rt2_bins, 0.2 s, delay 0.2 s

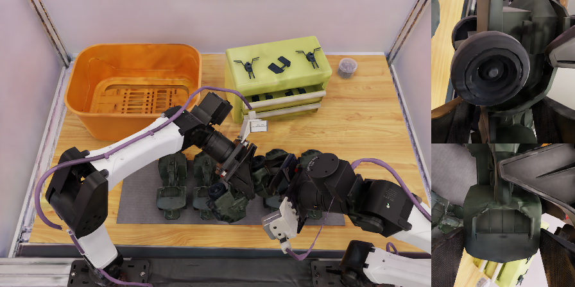R 161 -98 238, 35 70 -62, 42 48 77, 78. L 148 -42 210, -44 -79 -43, -55 -14 82, 59. Camera -183 21 969, 51 2 -86, 1 -100 -1

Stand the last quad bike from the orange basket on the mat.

0 128 128 127 127 128 128 69 128 128 128 128 128 128 8
